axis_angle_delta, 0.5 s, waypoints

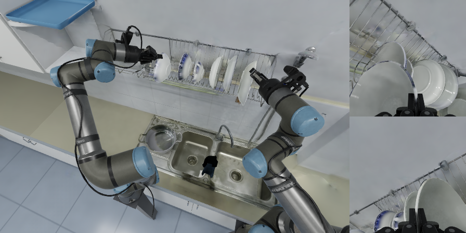R 480 -124 921, 86 47 -20, 25 -73 -64, 6. L 510 306 878, 63 -67 -39, -13 -58 80, 5. Camera -154 -45 1400, 54 24 -80, 35 -93 -4

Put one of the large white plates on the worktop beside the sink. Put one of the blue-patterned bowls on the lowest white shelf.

right position: -8.8 -9.7 -5.7; rotation: -0.74 0.45 -0.50 6.5; gripper: 0.0
left position: -9.6 9.3 -1.7; rotation: 0.99 -0.13 -0.07 20.9; gripper: 0.0
